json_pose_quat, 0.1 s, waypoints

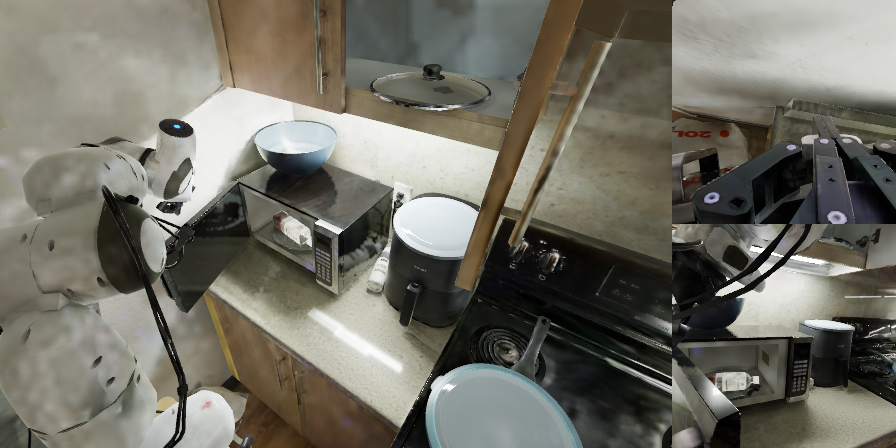R 450 526 298, 6 47 -88, 99 9 12, 0. Camera -5 -322 883, 68 42 -61, 53 -85 0
{"arm": {"position": [0.450, 0.526, 0.298], "rotation": [0.137, -0.643, -0.725, -0.204], "gripper": 0.000}}

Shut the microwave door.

{"arm": {"position": [0.467, 0.533, 0.281], "rotation": [0.121, -0.646, -0.721, -0.218]}}
